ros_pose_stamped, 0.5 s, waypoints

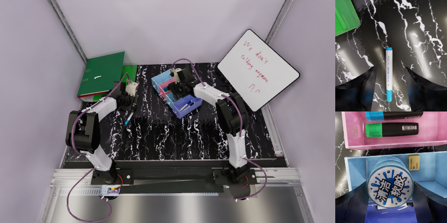R 456 -43 80, 55 36 -75, 54 -84 -2, 62. L 383 235 59, 53 -21 -82, -38 -93 -1, 44. Camera -193 -18 955, 52 4 -85, 0 -100 -4
right_pose: {position: {x: 0.4565, y: -0.0431, z: 0.0802}, orientation: {x: -0.899, y: -0.259, z: -0.337, w: 0.106}}
right_gripper: {position: 0.0617}
left_pose: {position: {x: 0.3834, y: 0.2352, z: 0.0587}, orientation: {x: 0.937, y: -0.185, z: 0.293, w: 0.055}}
left_gripper: {position: 0.0439}

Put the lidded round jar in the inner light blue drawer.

right_pose: {position: {x: 0.4629, y: -0.0360, z: 0.0753}, orientation: {x: -0.907, y: -0.269, z: -0.308, w: 0.102}}
right_gripper: {position: 0.0208}
left_pose: {position: {x: 0.3833, y: 0.2351, z: 0.0587}, orientation: {x: 0.937, y: -0.185, z: 0.292, w: 0.055}}
left_gripper: {position: 0.0442}
